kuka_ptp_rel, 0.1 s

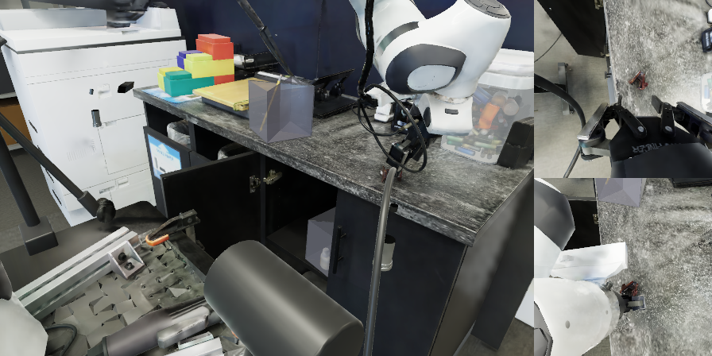R joints -14 46 5 -86 29 141 59, 755 -78 68, 25 33 -91, 97 -6 24, 67. Camera 87 -401 401, 57 67 -48, 76 -65 0

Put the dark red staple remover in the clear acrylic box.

PTP_REL {A1 -1.64, A2 0.40, A3 1.33, A4 -0.06, A5 2.61, A6 -0.44, A7 -0.03}
GRIP(67.1)
